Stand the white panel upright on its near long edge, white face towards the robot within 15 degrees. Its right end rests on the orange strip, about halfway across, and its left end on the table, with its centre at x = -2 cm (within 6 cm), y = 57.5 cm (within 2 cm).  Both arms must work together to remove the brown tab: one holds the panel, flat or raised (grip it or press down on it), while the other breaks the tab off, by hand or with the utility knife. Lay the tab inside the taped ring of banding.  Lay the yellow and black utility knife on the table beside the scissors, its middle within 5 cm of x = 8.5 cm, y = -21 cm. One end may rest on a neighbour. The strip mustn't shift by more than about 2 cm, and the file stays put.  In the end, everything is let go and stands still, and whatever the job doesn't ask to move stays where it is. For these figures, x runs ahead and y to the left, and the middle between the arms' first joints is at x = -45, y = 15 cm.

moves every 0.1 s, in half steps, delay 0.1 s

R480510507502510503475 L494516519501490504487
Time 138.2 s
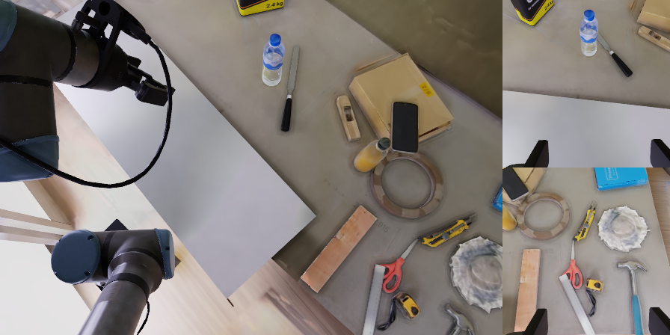C573 R591641212532588535574500432087 L457638333533587537575499434088

R462518512505520506475 L488532538501480509487
R428534523511536512477 L480558568501464514488
R409544528513546515494 L477568581502456516500
R388554536517554517500 L474578590501450519500
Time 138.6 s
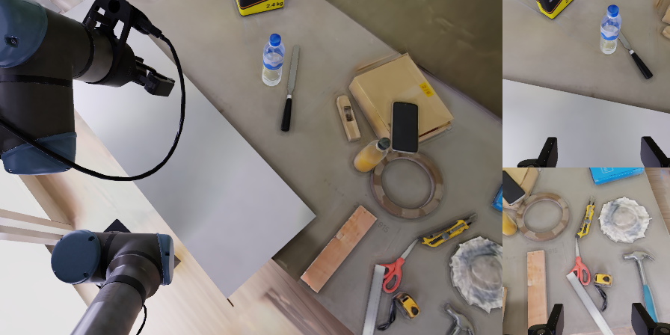C573 R583645215533588534563506422063 L455644341522588542584505446075

R385556538517558517500 L474578590503450518500
R380556539517560517500 L472578591501450519500
R380556539516560518500 L472578591501450519500
R378558539517560520500 L472578591501450519500
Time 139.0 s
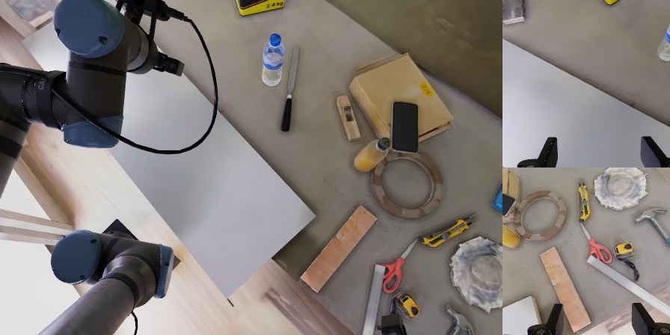C573 R560656222535589530525522406063 L449660359495589545596517478075

R378558539518560519500 L474576590504450519500
R380558539517560517500 L474574590504452519500
R380558539517560517500 L474574590502452520500
R380560539516560518500 L473574593501452519500
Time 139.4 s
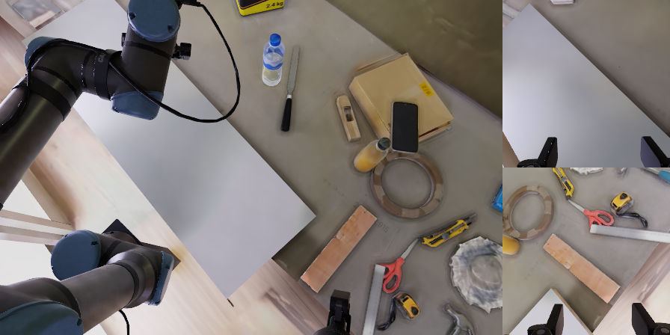C573 R538667230535590526486533407063 L444674375470586542595529508075

R379560538518560519500 L474576590503450518500
R375568535519558516500 L474576587501452519500
R372576531524556512500 L476578586501454519500
R376588523527548507500 L476578586497458520500
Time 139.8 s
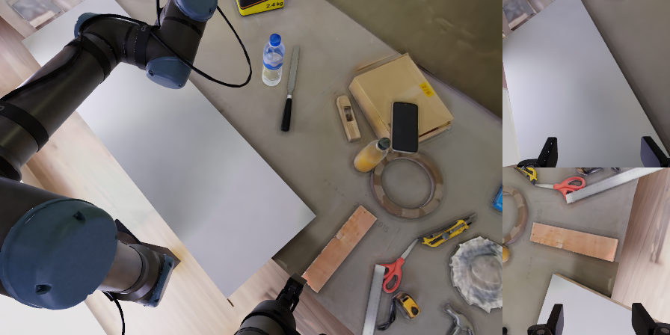C573 R518677235535590525454539421063 L439686389452582532586538533075

R381594516530542503500 L476582584496462518500
R393600505531528495500 L478576575493468517500
R399604496532522489500 L479574567492474516500
R414610483535508480500 L480572558488482514500
